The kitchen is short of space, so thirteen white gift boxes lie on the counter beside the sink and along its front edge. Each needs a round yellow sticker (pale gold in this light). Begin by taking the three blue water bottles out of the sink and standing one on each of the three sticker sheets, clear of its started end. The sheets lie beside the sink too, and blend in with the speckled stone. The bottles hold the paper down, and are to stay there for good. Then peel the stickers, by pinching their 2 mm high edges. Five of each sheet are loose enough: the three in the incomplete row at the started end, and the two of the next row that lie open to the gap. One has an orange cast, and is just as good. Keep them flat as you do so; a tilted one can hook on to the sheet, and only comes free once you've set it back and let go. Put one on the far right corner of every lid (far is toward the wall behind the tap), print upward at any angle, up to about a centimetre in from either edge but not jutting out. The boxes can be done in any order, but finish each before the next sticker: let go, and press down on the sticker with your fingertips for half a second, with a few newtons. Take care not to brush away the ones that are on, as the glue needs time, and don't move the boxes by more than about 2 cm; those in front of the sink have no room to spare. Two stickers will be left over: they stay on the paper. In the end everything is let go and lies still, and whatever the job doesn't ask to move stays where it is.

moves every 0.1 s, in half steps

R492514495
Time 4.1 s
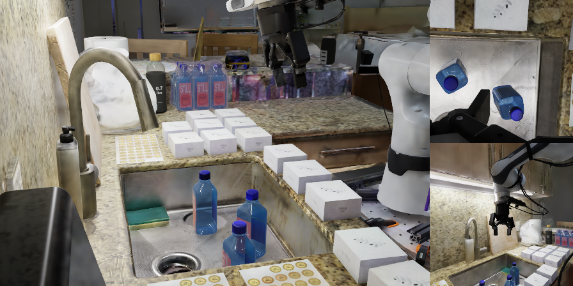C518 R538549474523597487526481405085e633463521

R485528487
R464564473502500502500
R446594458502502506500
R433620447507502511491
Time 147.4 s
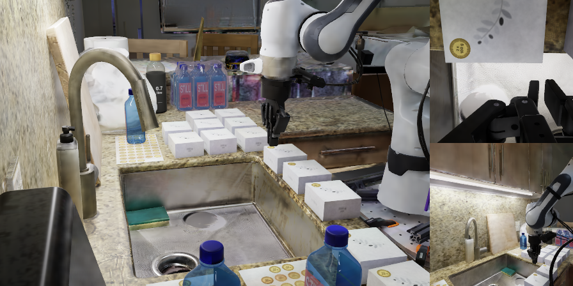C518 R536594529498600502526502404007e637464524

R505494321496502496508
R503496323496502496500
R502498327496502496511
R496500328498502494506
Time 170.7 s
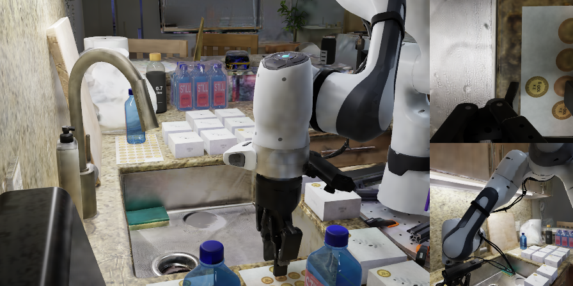C518 R525612420500600499525499403039e588474488

R504500506
R504502504
R504504504
R502506504
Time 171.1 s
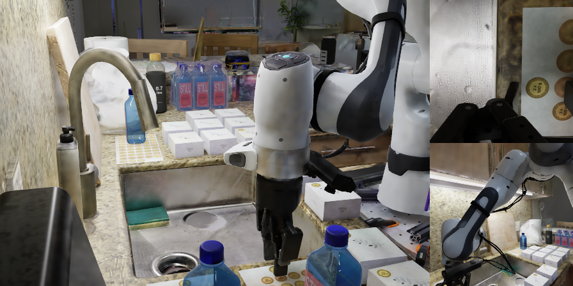C518 R525612420500600500525500403039e588474488

R502508504
R502508504
R504508504
R504508504
R504508504
R504506504
R502504504
hold
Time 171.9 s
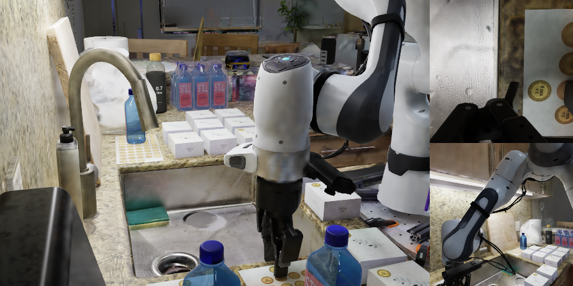C518 R525613421500600500525500403039e588475488

hold
hold
hold
R500502500500498500470
R500504500500498500470
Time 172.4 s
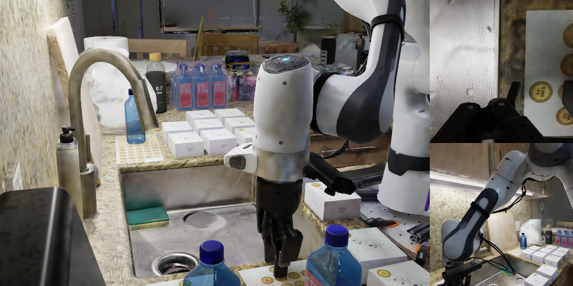C518 R525613421500600500526500403032e588475488

R500502500500500500472
R500502502500500500482
R500504500498500500491
R500502500498500500491
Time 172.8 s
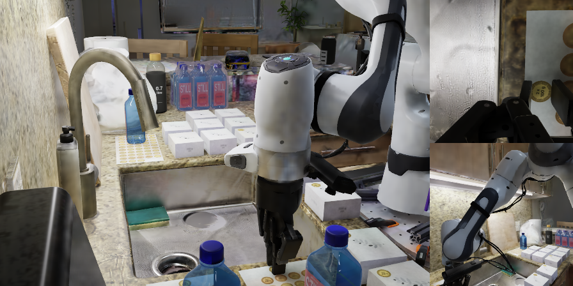C518 R525613421500600501526501403018e588474488

R504492504498500500491
R509482509
R509468509
R509454509
R511438507
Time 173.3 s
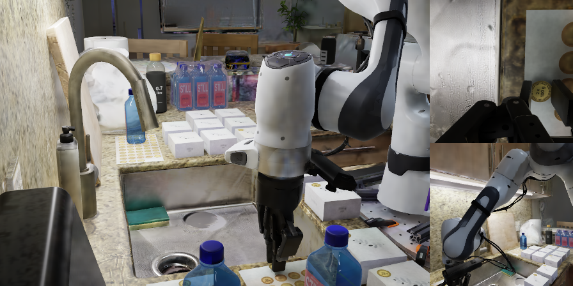C518 R525611421499600500526501403018e590473489

R511424507
R510420505
R512420505
R514434503
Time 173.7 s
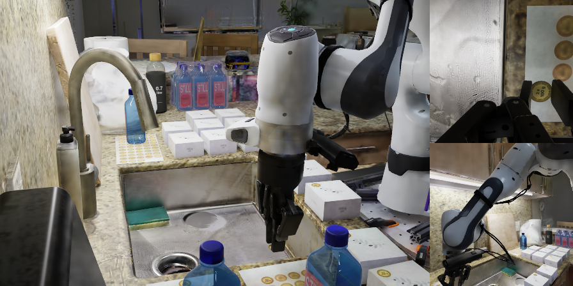C518 R525601422498600501526502403018e594470492

R514448499
R514466499
R514478497498498494490
R514486497498498494490
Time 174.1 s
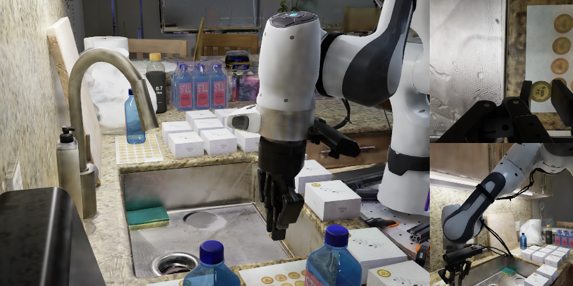C518 R525598423498600502525502403018e596469494

R514488495498498494490
R513488493496498494490
R511488493496498494490
R510488495
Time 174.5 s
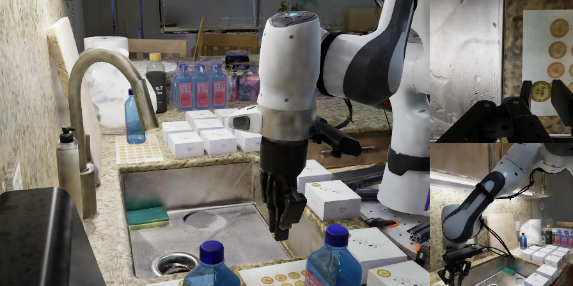C518 R526597422499600501526501403018e597469494

R504490500
R500492502
hold
hold
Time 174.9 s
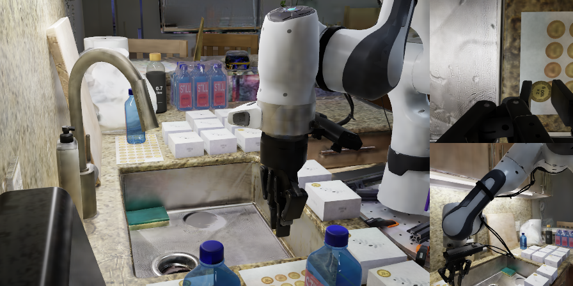C518 R526596422500600500526500403018e597469495

hold
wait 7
R496502520
R491502541
R481500588
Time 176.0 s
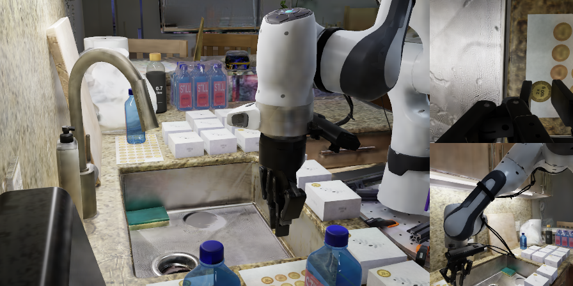C518 R526597425501600501526500403018e597468496

R473494629
R465488661
R464486676497500506490
R467484677497500506490
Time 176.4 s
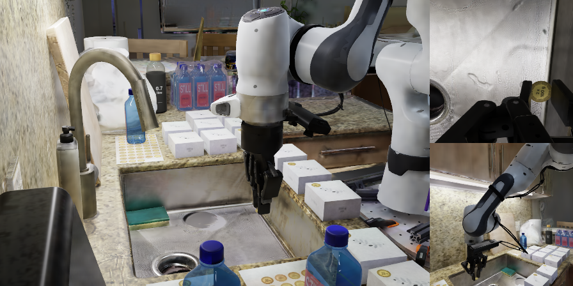C518 R521597445503600502526501403018e600466501

R472486675497500506490
R472486671497498506490
R470488669497498506490
R468488669497498506490
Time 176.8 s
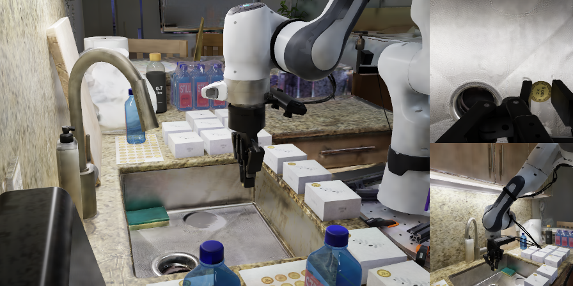C518 R516596475503600501525500403018e605464509

R466488669497498506490
R464490670497498506490
R462490670499498508490
R460490670499498508490
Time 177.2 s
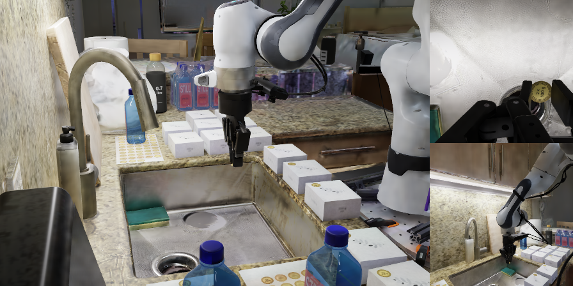C518 R511595502503600499525499403018e607463515

R458492670501498508490
R456492672502496506490
R450490673502496506490
R444492675504496504490
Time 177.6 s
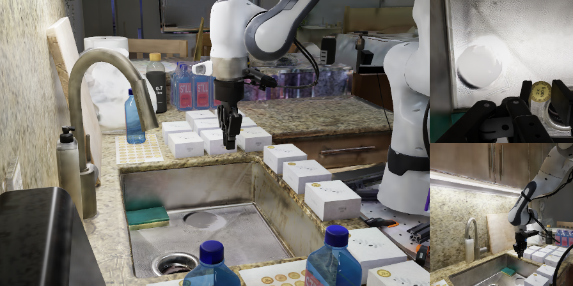C518 R508594528501600498525498403018e606464519

R440498678
R441502680
R441504680
R441504682
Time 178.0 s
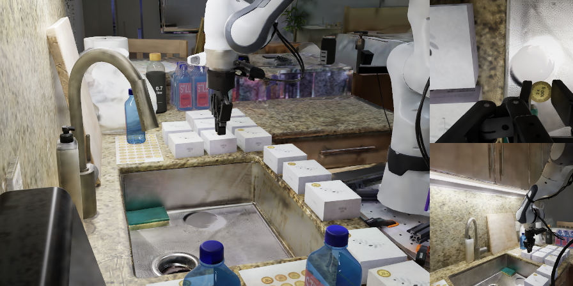C518 R503593554499600499525499403018e599465522

R439504684
R442514669
R445524655
R455538610
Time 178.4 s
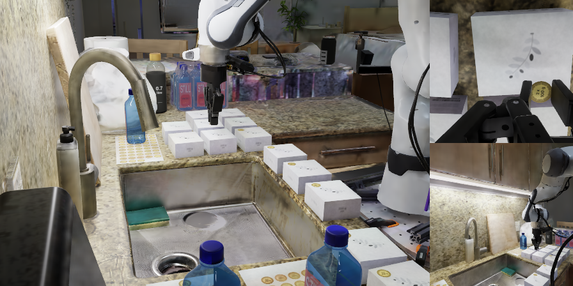C518 R498594577499600498525499403018e588469525

R462548571
R469538539
R474524520
R475508516
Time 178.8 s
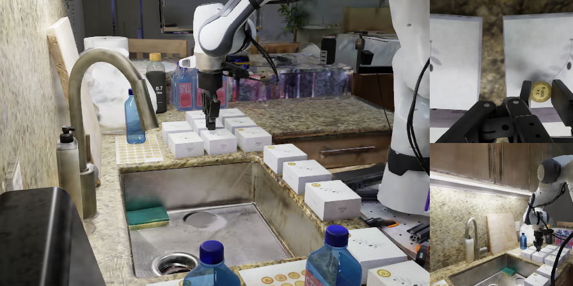C518 R497599582501600498525498403018e581473527

R477500514
R477502512
R479508512
R483512511
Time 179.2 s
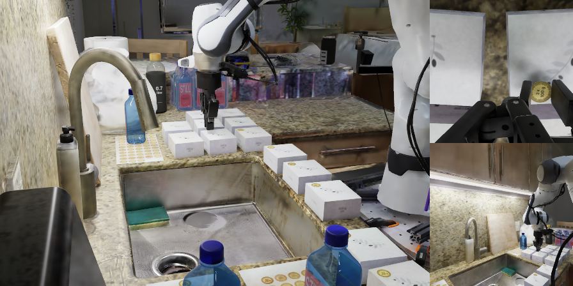C518 R496599583501600499526498403018e581473527

R485514509
R485514509
R485512509
R485508511
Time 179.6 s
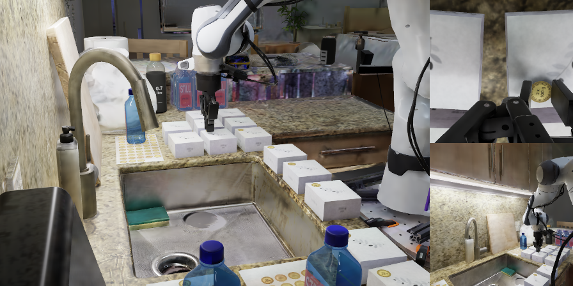C518 R496601582502600498526498403018e580474527

R485506511
R483504511
R483504511
R487504509
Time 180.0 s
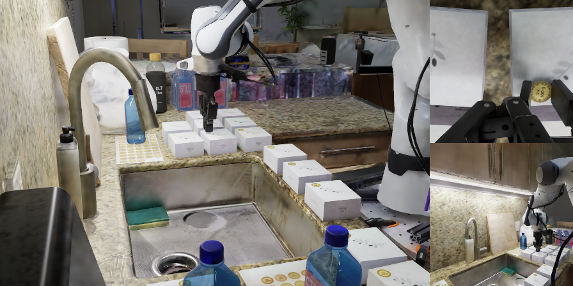C518 R495601583501600499526499403018e579474527

R491504507
R496504504
R498502500
hold
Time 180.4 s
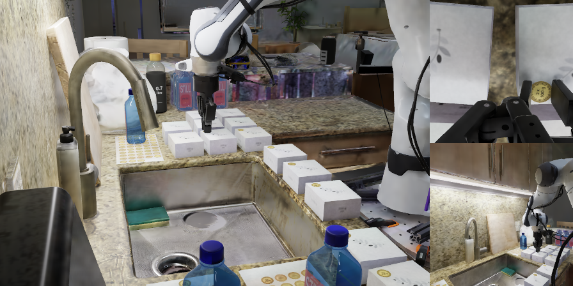C518 R494602584501600500526500403018e578475527

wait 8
R504498502
R506498505
R506498505
R506498505
R506498505
R506498505
R506498505
R504498502
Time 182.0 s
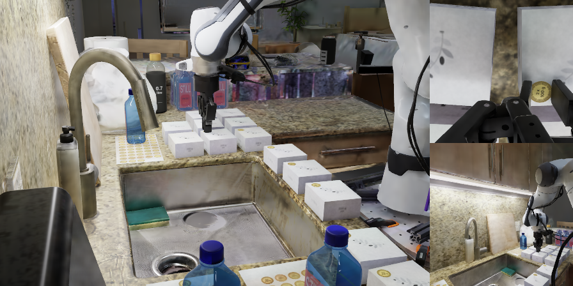C518 R494602585501600500526500403018e578475527

R504498500
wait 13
R498502500
R498504500
R498504500
R498504500
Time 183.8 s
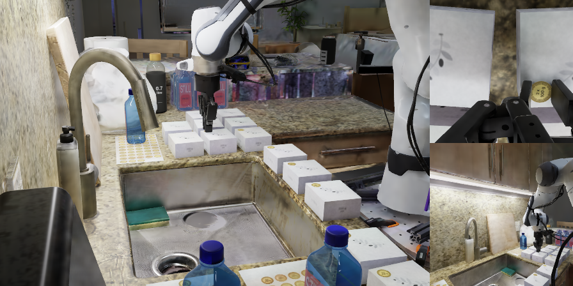C518 R495601584501600500526500403018e578475527

R498504500500500500522
R498502500500500500522
R500490500500500502522
R504478498500500502513
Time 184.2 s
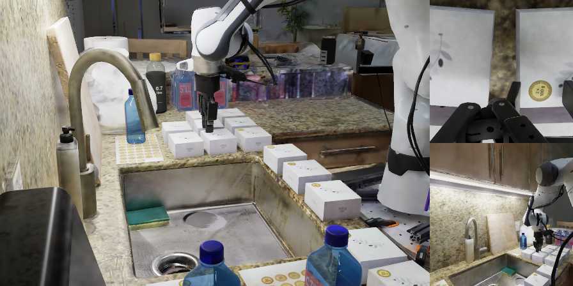C518 R494601584500600500526500403038e579475527

R502474500
R502472500
R500482500500500498494
R500492500500500498494
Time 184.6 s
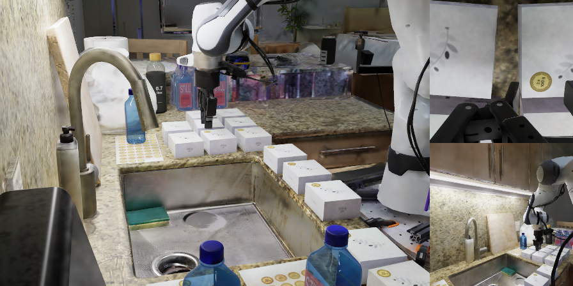C518 R494598585498600500526501403036e580474527

R502502500500500496466
R500508502500500496471
R500514502500500496473
R500518502500500496484
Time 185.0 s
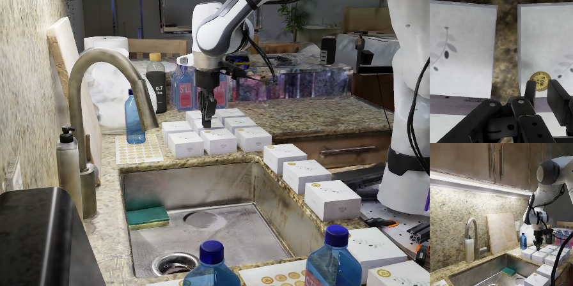C518 R494599585499600500526501403008e580474527

R502524502500500496493
R502528502
R500530502
R496524502
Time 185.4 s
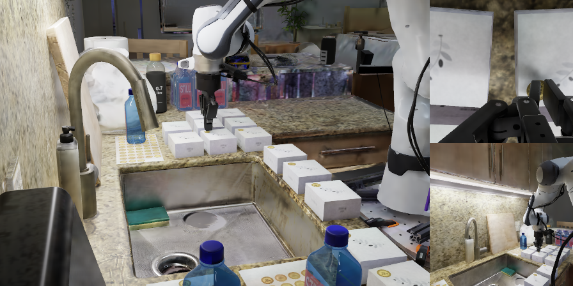C518 R495601584500600500526500403005e579474527

R494518504
R492514505
R490512505
R490512505
R490512505
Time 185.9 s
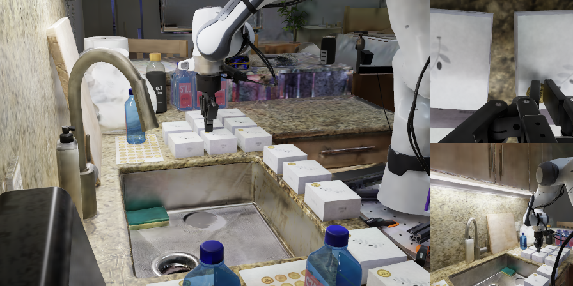C518 R495601584500600500526500403005e579474527

R492512503
R492512503
R494510502
R494510502
R494510502
R494510502
R494510502
R494510502
R494510502
R494510502
R494510502
R496490498
R498470496
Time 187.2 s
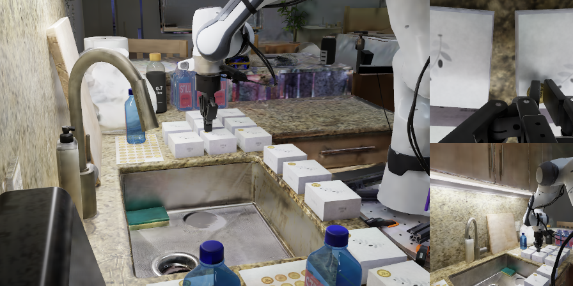C518 R495601584500600500526500403005e579474527

R506452457
R515436420
R527436371
R544444334
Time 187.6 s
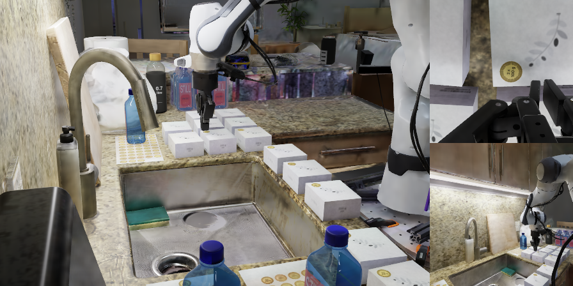C518 R492598574499600500527501404005e583472525

R557456313
R565466310
R565472316500502498514
R562474324502502500505
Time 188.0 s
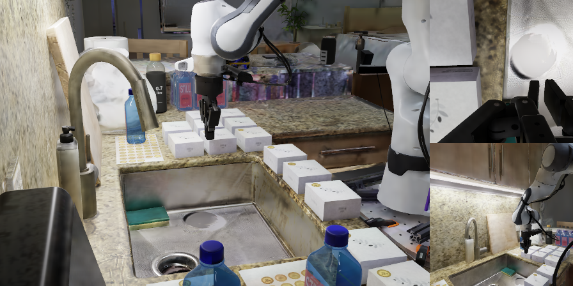C518 R497596545501600499527498404011e593467519

R558476331502504502508
R556478333
R555478335504504502509
R553478337504502502505
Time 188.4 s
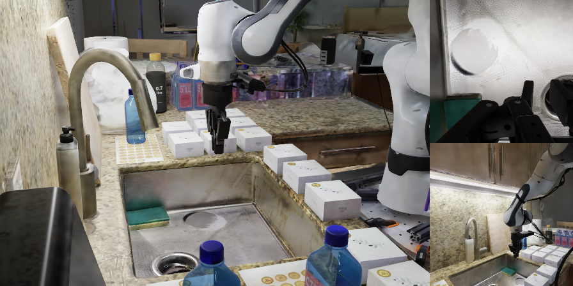C518 R502596517501600498527498404018e600465516

R551478337504502504508
R547478340504502504505
R547480344504502504509
R543480344506504501505
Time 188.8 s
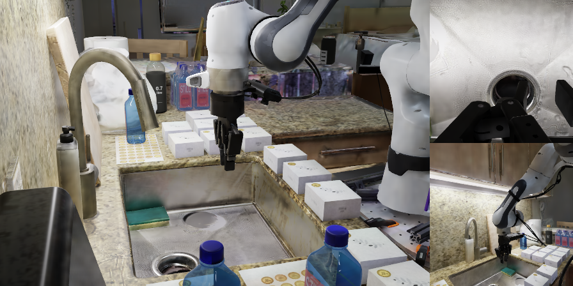C518 R507595490501600498527498404027e603464512

R541482346506504501509
R537482346504504502505
R531482345504504502510
R525484341504504502505
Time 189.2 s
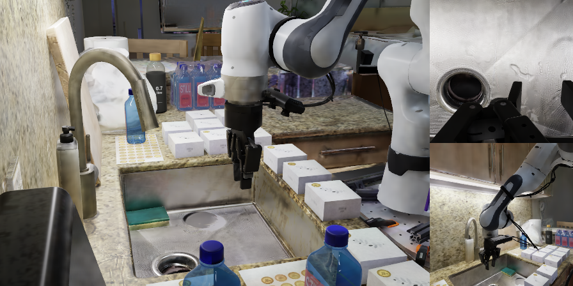C518 R514594464500600498528498404037e604464507

R521488340504504500505
R519492338506504500500
R517496338506504498500
R517496338508504497500
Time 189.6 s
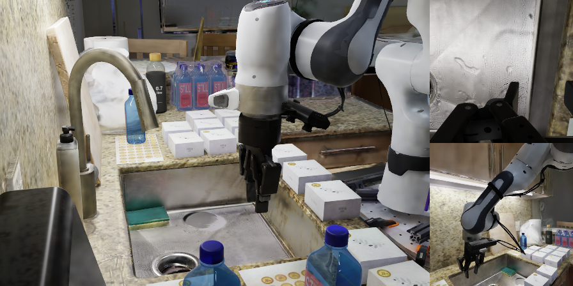C518 R519594437499600496528496404039e600467500

R514514350510504497500
R509530363510504499500
R500564406510504499500
R493592440510504499500
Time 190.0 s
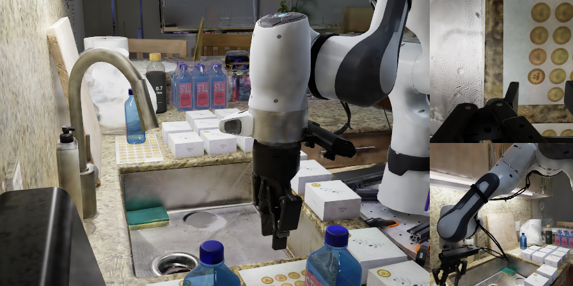C518 R523599415501600496527496404039e592471491

R484588475510504501500
R479574494508504503500
R480538502506502503500
R480508506506502505500
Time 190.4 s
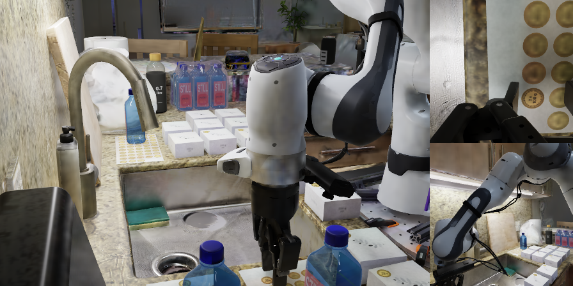C518 R523612413503600497526496404039e585477485

R483488507506502505500
R483482509506502505500
R485486511506502505500
R487494513506502505500
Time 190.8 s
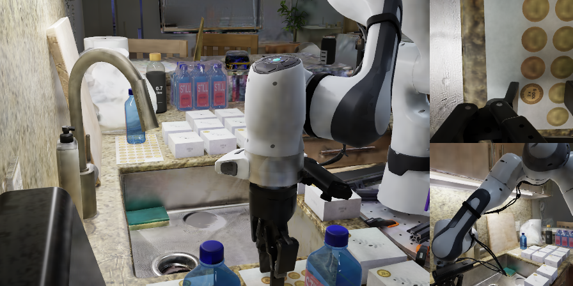C518 R522612412502600497526497404039e585477485

R491498513506502503500
R493500511506502503500
R495502510506500503500
R495502510506500503500
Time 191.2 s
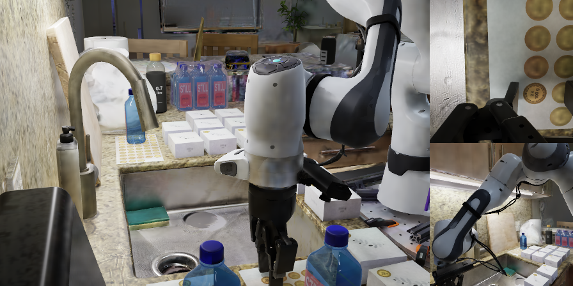C518 R522613413501600498526497404039e585478485

R495502508506500503500
R493500509504502504500
R493498507
R493496507
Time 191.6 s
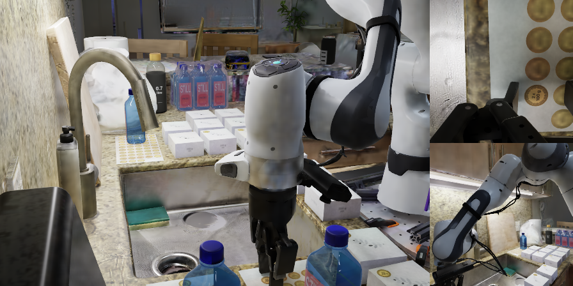C518 R522613413502600498526498404039e584478484

R493496507
R493496507
R494496504
R496496504
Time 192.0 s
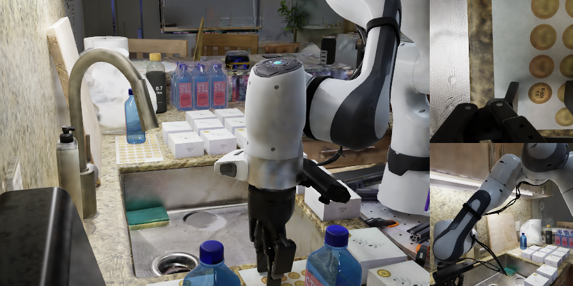C518 R521613413500600499526499403039e585478484

R498496502
R500496502
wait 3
R502498502
R502498502
R502498502
hold
R502498502
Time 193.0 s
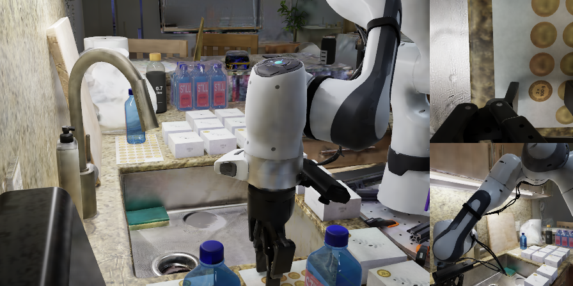C518 R521613413500600499526500403039e585478484

R502498502502500500469
R502500502502500500469
R502500502502500500472
R502500500500500498482
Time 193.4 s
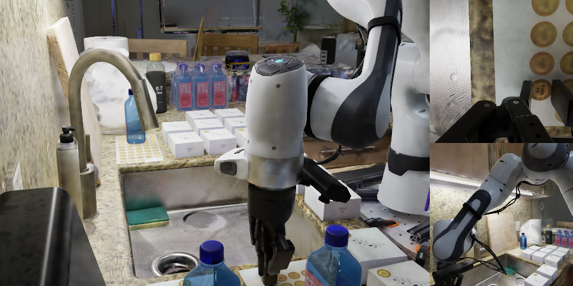C518 R521613413499600500526500403018e585478484

R502502502500500498491
R502500502500500498491
R506492505500500498491
R513482509
R513468509
R513456509
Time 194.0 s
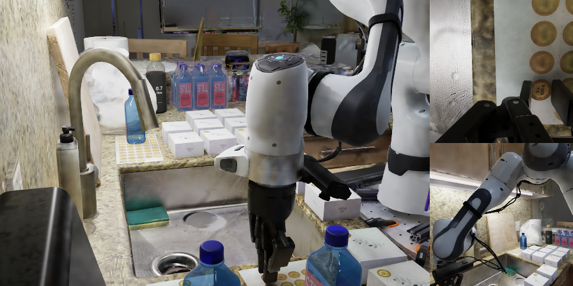C518 R521611414499600500526501403018e586477485

R513444507
R510434505
R510432501
R512434499
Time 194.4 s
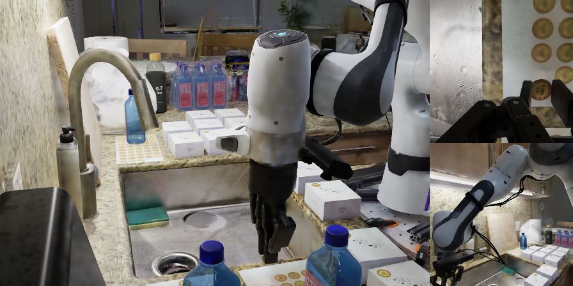C518 R521602415498600502525502403018e590474488

R512446497
R512460495
R511476493496498496490
R511488493496498494490
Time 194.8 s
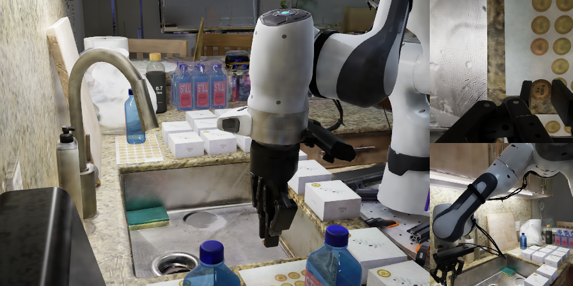C518 R521596416498600502525503403018e592472490

R511496491496498494490
R509498491496498494490
R509498491496498494490
R509498489494498497490
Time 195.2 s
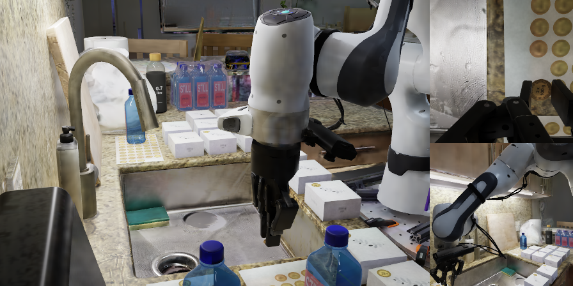C518 R522596415499600502525502403018e593472490

R507498491496498496490
R502498496
hold
hold
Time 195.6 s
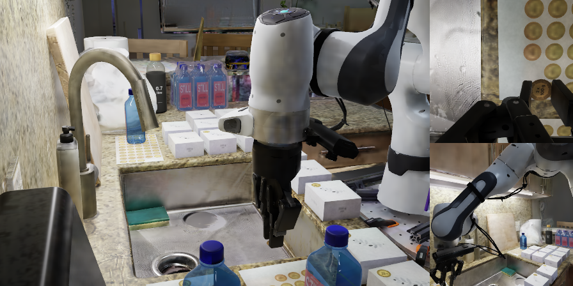C518 R522596414500600500526500403018e593472490

hold
hold
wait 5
R494500519
R489500537
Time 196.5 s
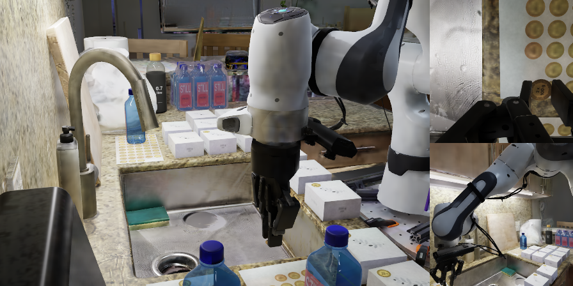C518 R522596415500600500526500403018e593471491

R475500582
R466500623
R459498656
R456496670
